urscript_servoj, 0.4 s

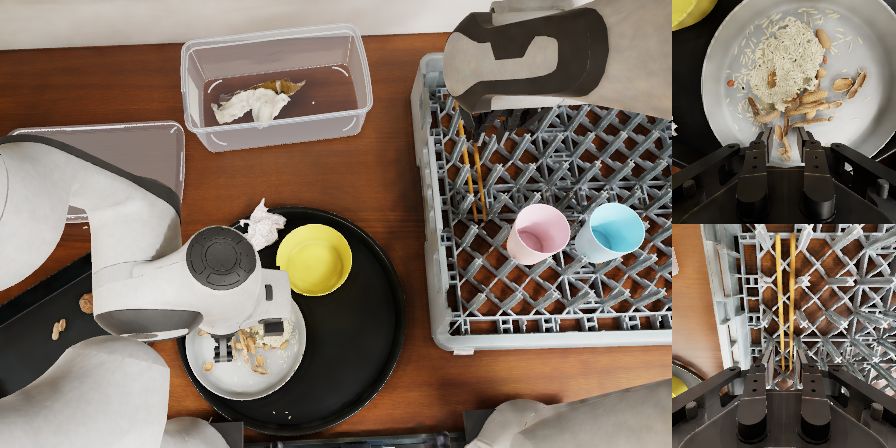R joints 12 2 -10 -142 1 139 -42, 448 -230 153, -9 0 -100, -2 -100 0, 26. L joints -102 -12 102 -175 83 158 -40, 200 194 30, -1 18 -98, -100 -5 1, 27. Camera 24 28 889, 37 -2 -93, -5 -100 0
servoj([0.2070, 0.0312, -0.1683, -2.4843, 0.0139, 2.4276, -0.7393]) # right
rq_move(178) # right
servoj([-1.7764, -0.2099, 1.7824, -3.0617, 1.4540, 2.7516, -0.7042]) # left
rq_move(175) # left

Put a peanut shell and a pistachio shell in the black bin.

rq_move(177) # right
servoj([-1.7751, -0.2110, 1.7829, -3.0609, 1.4587, 2.7492, -0.7117]) # left
rq_move(226) # left
